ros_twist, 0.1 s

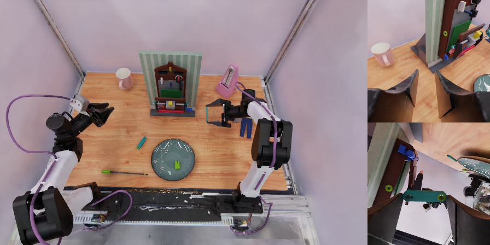R 379 -183 146, 23 78 -59, -91 -4 -40, 74. L 333 252 255, 80 -60 4, -60 -80 0, 29. Camera -120 -49 917, 50 -1 -86, 1 -100 2

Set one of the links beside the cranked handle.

right_twist: {linear: {x: 0.013, y: 0.057, z: 0.011}, angular: {x: 0.11, y: 0.00, z: -0.02}}
right_gripper: {position: 0.033}
left_twist: {linear: {x: 0.000, y: 0.000, z: 0.000}, angular: {x: 0.00, y: 0.00, z: 0.00}}
left_gripper: {position: 0.029}
